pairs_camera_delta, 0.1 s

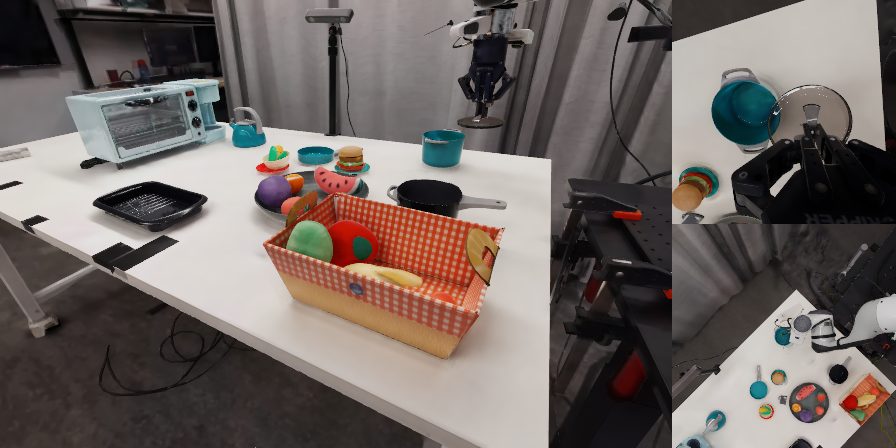R 364 -279 822, 8 88 47, 70 29 -65, 11. Camera 322, -3 -87 -49

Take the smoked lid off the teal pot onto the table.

position x=+33 y=+22 z=-33 rotation rx=+1.1 ry=-1.1 rz=+0.9 grip=-11
